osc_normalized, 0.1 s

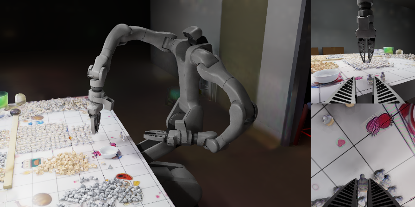R 276 -32 56, 9 -8 -99, 57 82 -1, 20. L 21 113 59, 89 -45 2, -45 -89 0, 32. Base. Camera 467 1606 805, -30 -89 -34, -95 31 0

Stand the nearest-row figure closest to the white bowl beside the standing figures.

[0.000, 0.000, 0.000, 0.000, 0.000, 0.000, 0.70, 0.000, 0.000, 0.000, 0.000, 0.000, 0.000, 0.45, 0.000, 0.000, 0.000]
